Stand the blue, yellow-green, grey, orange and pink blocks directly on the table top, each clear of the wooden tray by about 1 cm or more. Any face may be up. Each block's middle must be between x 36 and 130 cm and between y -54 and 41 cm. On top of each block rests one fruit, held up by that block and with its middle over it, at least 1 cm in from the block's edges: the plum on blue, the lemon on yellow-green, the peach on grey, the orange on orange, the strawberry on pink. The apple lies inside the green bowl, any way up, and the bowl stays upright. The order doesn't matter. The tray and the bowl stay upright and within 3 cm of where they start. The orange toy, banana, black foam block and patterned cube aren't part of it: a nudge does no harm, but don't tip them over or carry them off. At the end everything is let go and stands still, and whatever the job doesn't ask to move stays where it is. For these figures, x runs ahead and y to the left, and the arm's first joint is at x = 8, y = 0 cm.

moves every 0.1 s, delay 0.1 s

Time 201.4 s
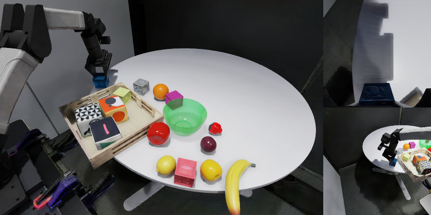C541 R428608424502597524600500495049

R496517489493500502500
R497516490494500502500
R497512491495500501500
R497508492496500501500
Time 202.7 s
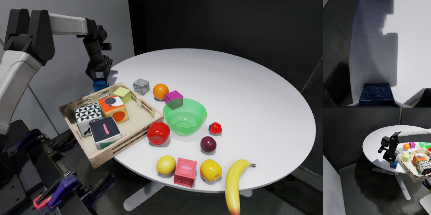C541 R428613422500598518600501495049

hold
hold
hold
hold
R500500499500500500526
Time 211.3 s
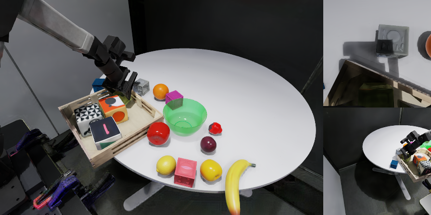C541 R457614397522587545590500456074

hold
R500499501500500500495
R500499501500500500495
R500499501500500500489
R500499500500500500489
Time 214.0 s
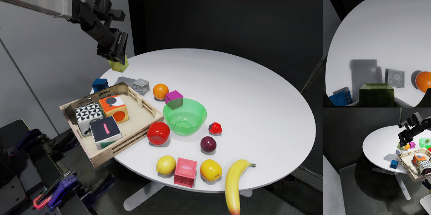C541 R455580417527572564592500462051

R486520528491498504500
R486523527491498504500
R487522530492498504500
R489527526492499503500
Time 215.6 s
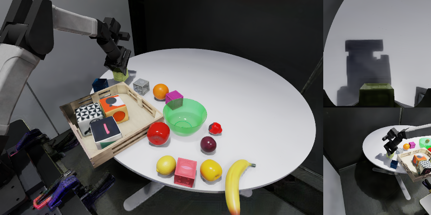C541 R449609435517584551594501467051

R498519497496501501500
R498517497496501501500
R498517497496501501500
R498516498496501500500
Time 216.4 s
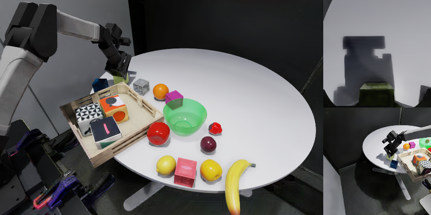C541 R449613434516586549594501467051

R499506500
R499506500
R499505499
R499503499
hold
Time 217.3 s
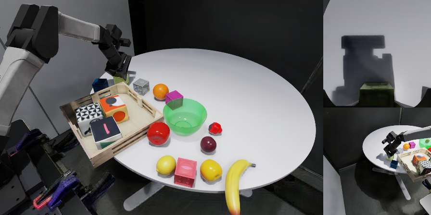C541 R449615435516586548594501467051

hold
hold
R500501499500500500524
R500501499500500500524
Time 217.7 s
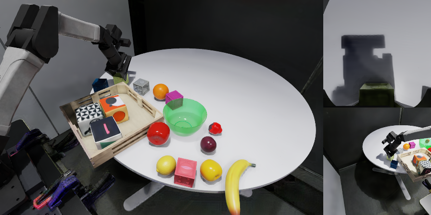C541 R449615435516586547594500467057

R500501499500500500517
hold
hold
hold
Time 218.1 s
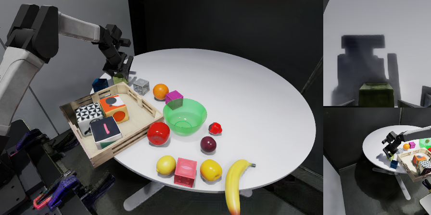C541 R449615434516587547594500467075

hold
R499487497501500500500
R498472496503500499500
R498458494506501498500
R499441495509501497500
R503426496514503495500
R507421497517504494500
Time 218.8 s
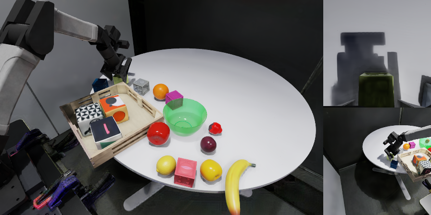C541 R447613429516588545594500466075

R511430488516506494500
R515442483515507495500
R518457475512508495500
R523465469511510496500
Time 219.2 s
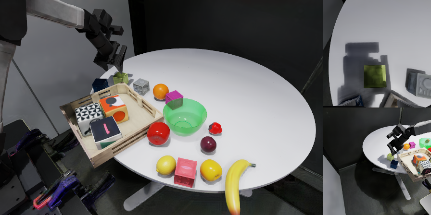C541 R446598423520583552593500464075

R526470467511511496500
R526471468511512495500
R526471470512512495500
R525472471513511494500
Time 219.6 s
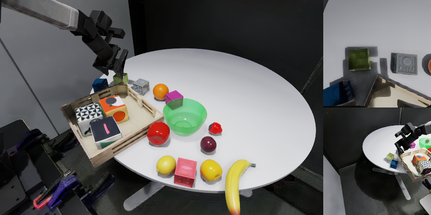C541 R451596407526583550589499454075

R525473471513512494500
R525475470513512494500
R526475470513512493500
R525476469513513493500
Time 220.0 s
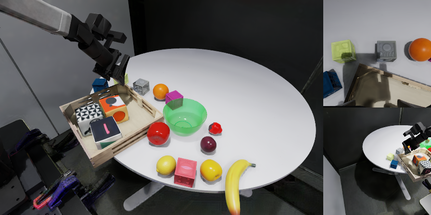C541 R455595396533580550584499446075

R526476469513513493500
R525476469513513492500
R525477468513514492500
R525478467513514491500
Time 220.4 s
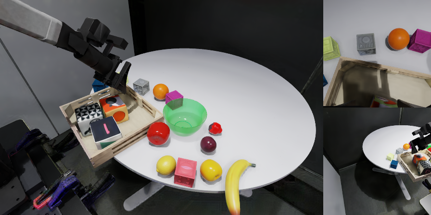C541 R459595382541577549577499437075

R525478467513515491500
R525479466513515491500
R525479466513515490500
R525479465512515490500
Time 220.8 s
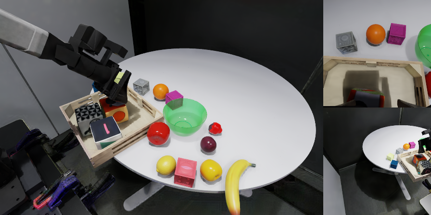C541 R464594369551573546568500426075

R525480465512516489500
R525480465512516489500
R524481464512516488500
R524481463511517488500
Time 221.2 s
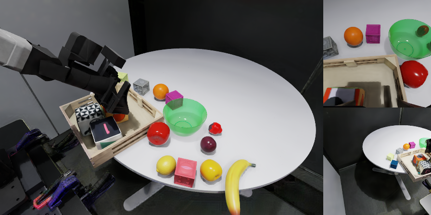C541 R469594354563566541554501416075

R525479464511517487500
R527477464512517486500
R528476463512518485500
R528476462511518485500
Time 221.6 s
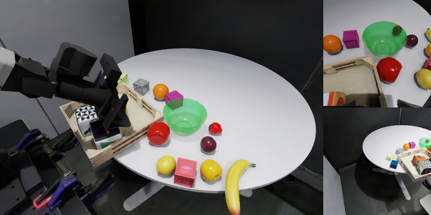C541 R475593341574559532538502408075

R528475463510518485500
R530475463509517485500
R532479464508517487500
R534483464506517489500
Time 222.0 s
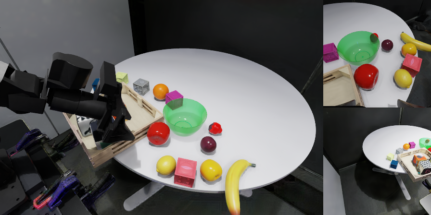C541 R482591329584551520521505402075

R535493469504515494500
R536505472501513499500
R536512481500510503500
R537508490500507503500
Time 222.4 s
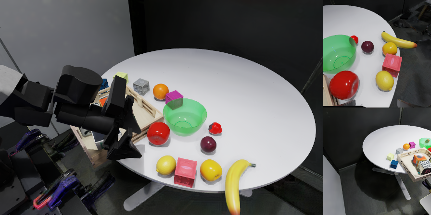C541 R488597320583555509508504400075

R533502496501505501500
R525501497501504500500
R518503496501503501500
R513505496500503502500
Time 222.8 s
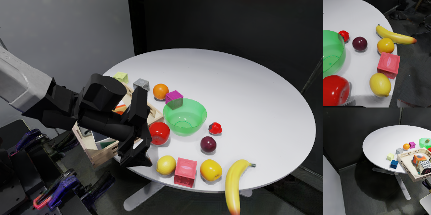C541 R494603319579561505504503400074

R513503496
R512501497501502500500
R512500497501502500500
R513499497501503500500
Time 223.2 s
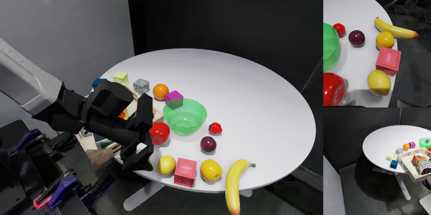C541 R494607318576565503503501400074

R513498497501502500500
R512499497501502500500
R510498496
R509496497
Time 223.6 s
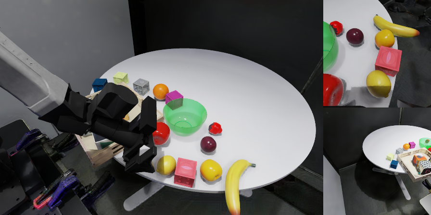C541 R495609318575566503503501400074

R509494497
R509493498
R509493498
R509493498
R508493498
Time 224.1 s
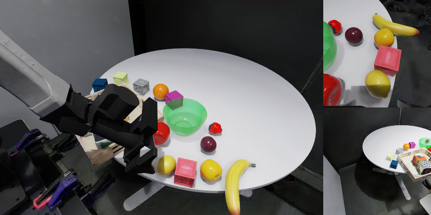C541 R496609318575566502502501400074

R504496499
hold
R498501501
R499501501
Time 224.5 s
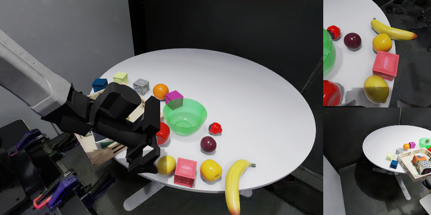C541 R498608317576565502501502400074

hold
hold
hold
R510505501500501501500
R518509501499501502500
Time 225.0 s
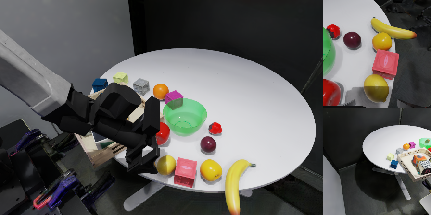C541 R497608317576565502501502400074

R520511501
R516512500499501502500
R511512499
R509511499499501502500
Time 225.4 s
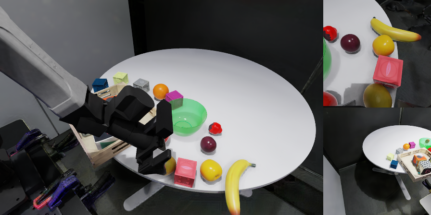C541 R503611318574567501500501400074

R508509499
R508507499
R507506499500501501500
R502506498
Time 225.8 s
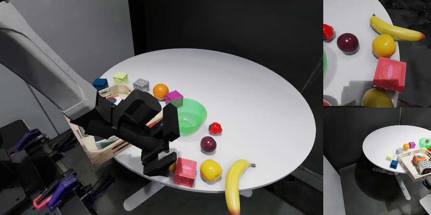C541 R506614318573568500499501400074

R498506498500501502500
R495506498
R495506498
R495506498
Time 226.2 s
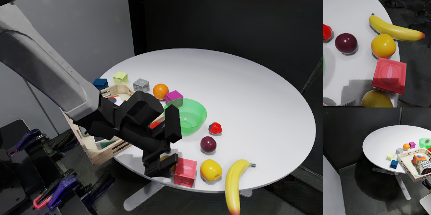C541 R506615318573569500499501400074

R495505498
R495505498
R495506498
R495506498
R495505498
R495505498
R496504499
R496504499
R496504499
R497502500
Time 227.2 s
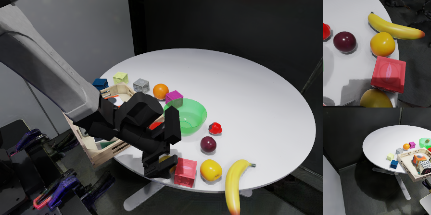C541 R506616317572570499498501400074

hold
hold
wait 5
R501499500500500500495
R501499500500500500495
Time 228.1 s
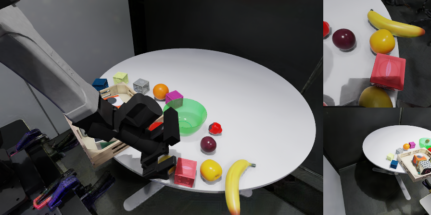C541 R505617317571570499498501400073

R501499500500500500489
R501499500500500500489
R501499500500500500489
R501499500500500500489
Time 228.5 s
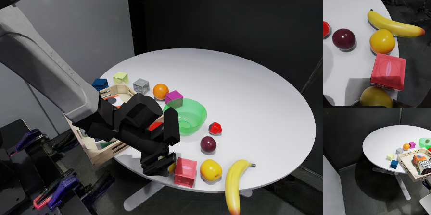C541 R505617317571570499498501400056

R501499500500500500495
R501499500500500500489
R501499500500500500489
R501499500500500500495
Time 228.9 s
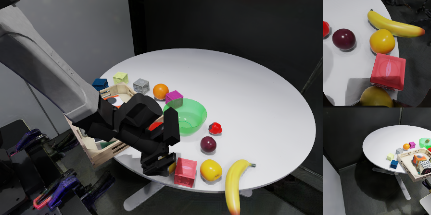C541 R505617317571570499498501400053

R501499500500500499489
R501499500500500499495
R501499500500500499495
R502499500500500499495
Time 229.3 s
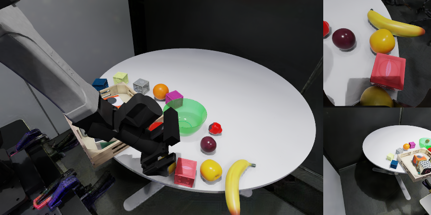C541 R505617317571570499498501400053

R501499500500500499505
R501484501500500496500
R502470501501500492500
R501456501502499489500
R501445501502499487500
R499443504502497487500
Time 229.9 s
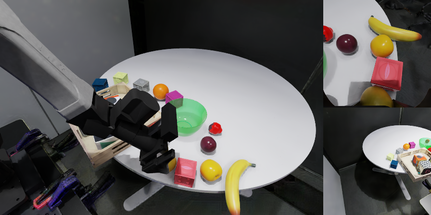C541 R505610317575566500498502400053

R495447507502496488500
R487458515501493492500
R482465522500490495500
R477474532499487497500
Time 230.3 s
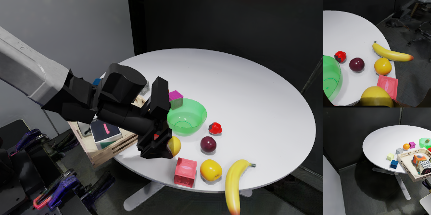C541 R507593318584554503500505400053

R474481538499485499500
R472490541498483501500
R471496541497483502500
R471500541496483503500
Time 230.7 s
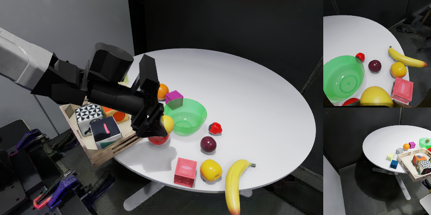C541 R502586332584551516515506401053

R470501541496482503500
R471500541496482503500
R473498541497482503500
R474495542497482502500
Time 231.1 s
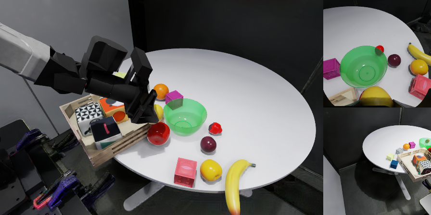C541 R495588343579555526528505404053

R477492543497482501500
R479489545498482500500
R482488546498483500500
R482491546498483500500
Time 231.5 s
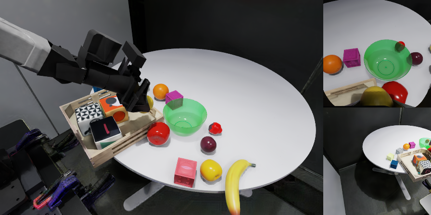C541 R487587357572558539545504411053

R480496545497483501500
R478500544496483502500
R478501543495483502500
R478499543496483502500
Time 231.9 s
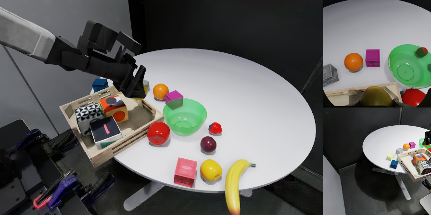C541 R481587371565559548558503418053

R479498544496483502500
R478498544496484501500
R477499544496484501500
R476499543496484501500
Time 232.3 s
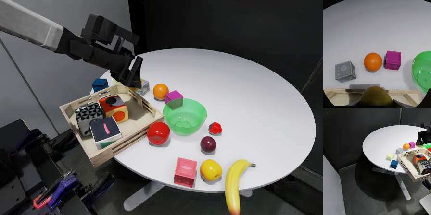C541 R475586384556561555569502427053

R477500542496484501500
R477500541496485501500
R476501541496485501500
R475501541496485501500
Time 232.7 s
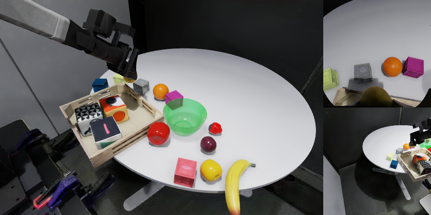C541 R469586397548563561578502437053

R475502541496485501500
R475502540496486501500
R474502539496486501500
R474501539497486500500
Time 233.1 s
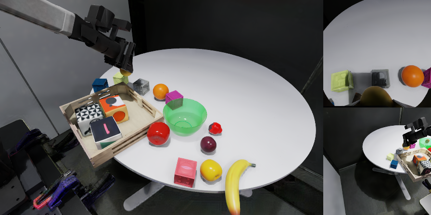C541 R464586408541565564584502445053

R474500540497486500500
R475500541498487500500
R476501542499488499500
R476504542500489499500
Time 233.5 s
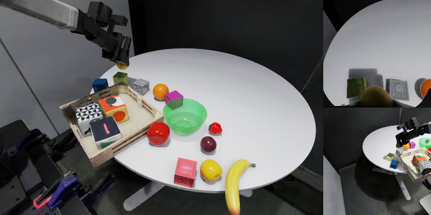C541 R458586422534565568589502454053

R476508542500489499500
R479517536499490499500
R482523529498492500500
R487521518497494500500
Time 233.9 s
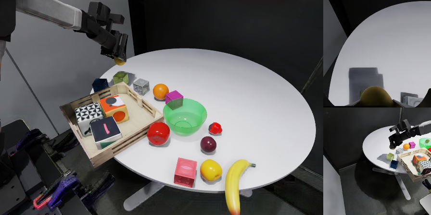C541 R452589434529564571592502461053

R492519511497495500500
R494514506498496500500
R494512504498496499500
R494512504498496499500
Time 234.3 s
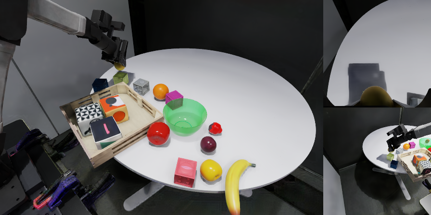C541 R451596435527567569593502463053

R494513504498496500500
R494513503498496500500
R494513503498496500500
R494512503498496499500
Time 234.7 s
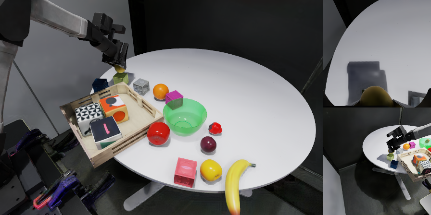C541 R451599435526569568593502463053

R494512503498496499500
R494510503498496499500
R494508504499496499500
R494505504499496499500
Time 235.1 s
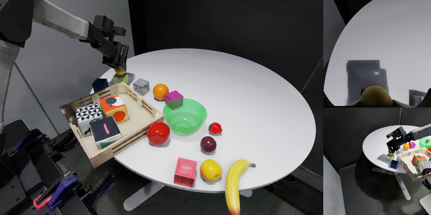C541 R451601435526570567593501463053

R494504504500496499500
R494504504500496499500
R494504504500496499500
R494504504500497499500
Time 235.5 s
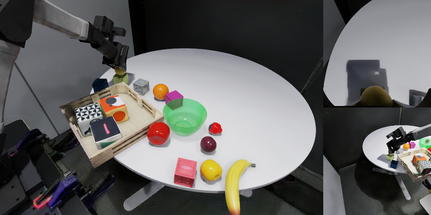C541 R451601435525570567593501464053

R495503504
R497500504
R500498503
R501497503
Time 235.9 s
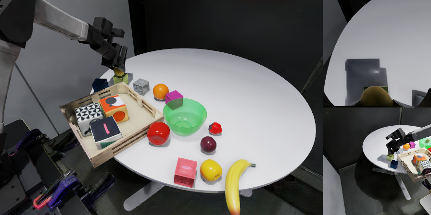C541 R449603435524571566594500466053

R501497503
R501498503
R501498502
R501498502
R501498501
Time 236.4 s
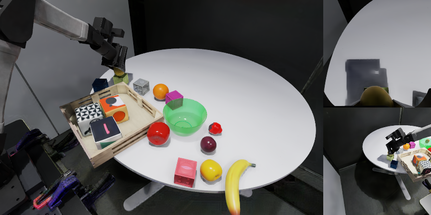C541 R449603435524570567594500466053

R501498501
hold
hold
hold
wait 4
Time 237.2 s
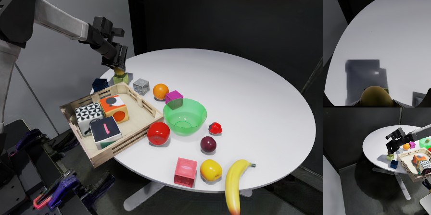C541 R449602436524570568594500466053

hold
hold
R500501499499500500519
R500501499499500500519
R500501499499500500513
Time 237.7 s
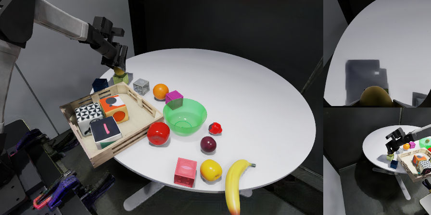C541 R449602436524569568594500466066

R500502498
R500503497
R500503497
R499503497
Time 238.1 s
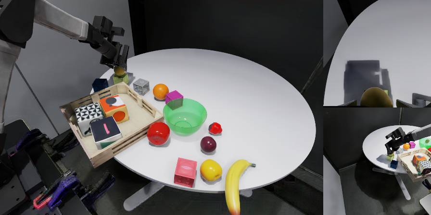C541 R449601436524569568594500466070

R499503497
R499490492500500500500
R498477486502501500500
R502473474501503501500
R507468462502505502500
R512465457502508503500
R519467454503510505500
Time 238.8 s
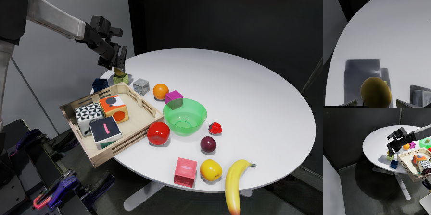C541 R448600430524571566594501465070

R522475452502512507500
R520484450501513508500
R516490450500513509500
R513491450500513510500
